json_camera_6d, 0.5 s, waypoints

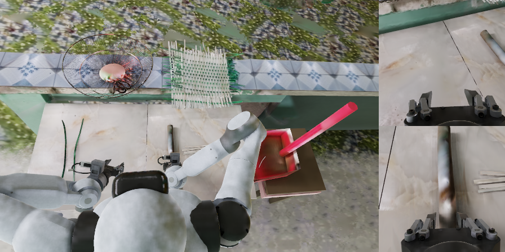R -97 199 1235, -13 -5 99, 99 -2 13, 38. L -336 167 1058, 5 -21 98, 97 22 0, 60. Camera 1217, 10 -45 -89
{"right": {"position": [-0.097, 0.199, 1.235], "rotation": [-0.011, -0.999, -0.052, 0.992, -0.017, 0.125], "gripper": 0.038}, "left": {"position": [-0.336, 0.167, 1.058], "rotation": [0.218, -0.952, -0.213, 0.974, 0.224, -0.004], "gripper": 0.060}}

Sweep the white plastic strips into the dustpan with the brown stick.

{"right": {"position": [-0.046, 0.194, 1.244], "rotation": [-0.041, -0.998, -0.056, 0.989, -0.048, 0.142], "gripper": 0.035}, "left": {"position": [-0.336, 0.167, 1.058], "rotation": [0.218, -0.952, -0.214, 0.975, 0.224, -0.004], "gripper": 0.060}}
